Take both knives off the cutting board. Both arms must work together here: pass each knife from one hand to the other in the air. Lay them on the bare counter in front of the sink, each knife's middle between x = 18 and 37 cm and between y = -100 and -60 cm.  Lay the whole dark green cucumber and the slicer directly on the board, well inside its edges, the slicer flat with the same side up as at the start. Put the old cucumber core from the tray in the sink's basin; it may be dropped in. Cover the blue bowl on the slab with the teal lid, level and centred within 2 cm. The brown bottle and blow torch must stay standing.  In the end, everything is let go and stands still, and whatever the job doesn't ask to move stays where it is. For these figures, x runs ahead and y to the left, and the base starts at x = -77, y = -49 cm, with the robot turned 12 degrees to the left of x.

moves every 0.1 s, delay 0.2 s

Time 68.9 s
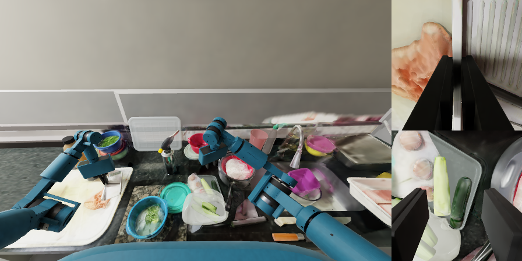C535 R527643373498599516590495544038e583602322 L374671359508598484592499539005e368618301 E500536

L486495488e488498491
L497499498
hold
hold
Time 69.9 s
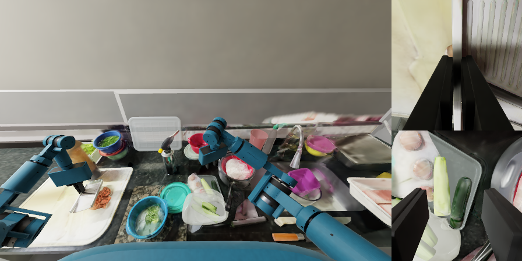C535 R528643373498599516590495544038e583602322 L353670346508598483595498531005e351616287 E500536

L400513477508497505496e465484464
L406504476508498506496e470482467
L423498478506498506496e477483475
L453496485504498504496e487489485
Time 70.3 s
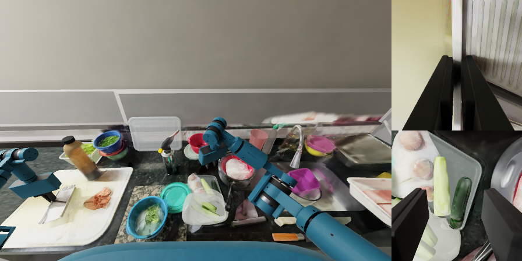C535 R527643373498599516590495544038e583602322 L314678338505600495594497534005e338612273 E500536

L483498493e495496494
L497499498
hold
hold
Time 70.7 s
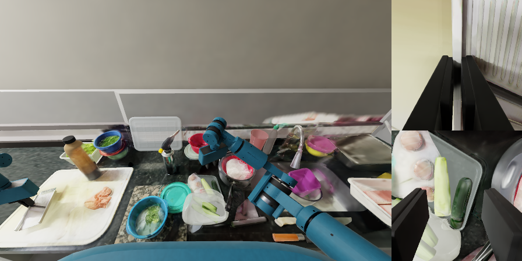C535 R528643373498599516590495544038e583602322 L297677333500600500593500536005e332608267 E500536

hold
L500505500e502501502
L500515500e505506503
L500517500e505506503
L501508500e502502502
hold
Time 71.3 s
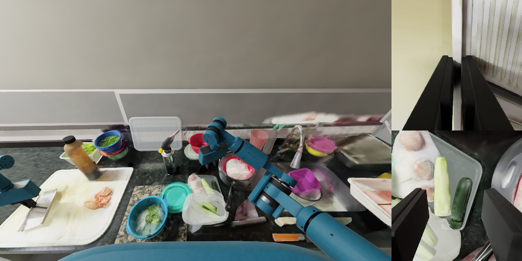C535 R528643373498599516590495544038e583602322 L297681333500600501593499536005e333609267 E500536

hold
hold
hold
L500500500499500501540
L500500500500500500540
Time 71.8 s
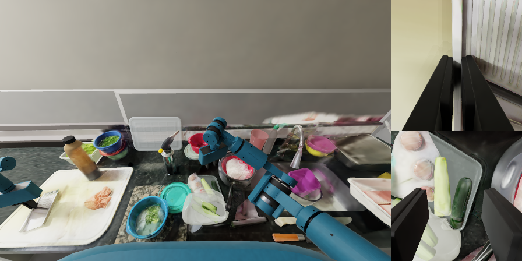C535 R528643373498599516590495544038e583602322 L297682333501600500593499536005e334610267 E500536

L500500500500500500528
L499499500500500500513
hold
hold
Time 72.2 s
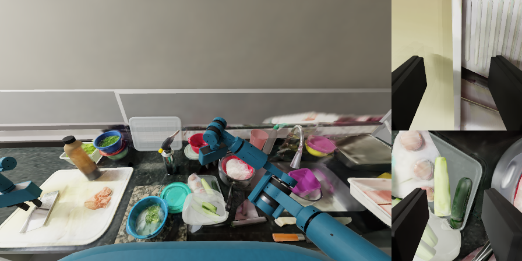C535 R528643373498599516590495544038e583602322 L297682333500600500593500536043e333610267 E500536

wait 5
L500490500e497496500
L500470500e492488498
L500467500e491487498
L499484501e496493500
L499497501
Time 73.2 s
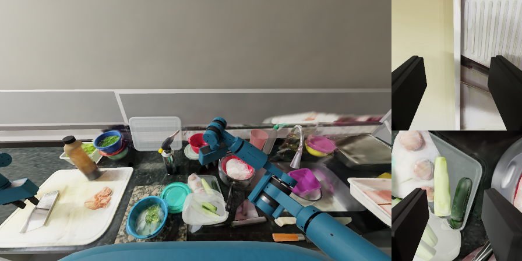C535 R528643373498599516590495544038e583602322 L297675332500600500593500536043e332607267 E500536

hold
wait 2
R496508500e500501499
R489530502e499506496
R485554503499499500500e498511493
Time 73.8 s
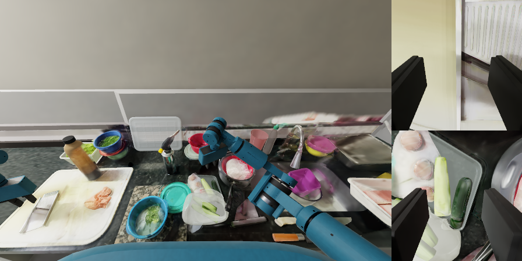C535 R527644373498599517590494544038e583603321 L297672333500600500593500536043e331606266 E500536

R487566502e498513492
R492561501e498512492
R497540500e498508494
R500515500e500503498
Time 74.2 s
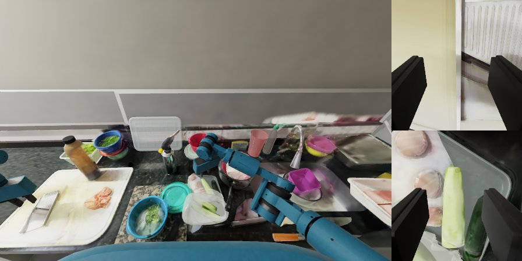C535 R520666374497599516589495545038e582606319 L297672333500600500593500536043e331606266 E500536

R500502500
hold
hold
hold
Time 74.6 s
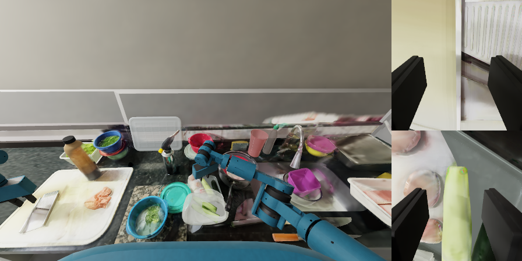C535 R520674374497599516589495545038e581609317 L297672333500600500593500536043e331606266 E500536

R501512500e499506496
R502533501e496515489
R502536499e496516488
R501518497e498508494
R500504498
hold
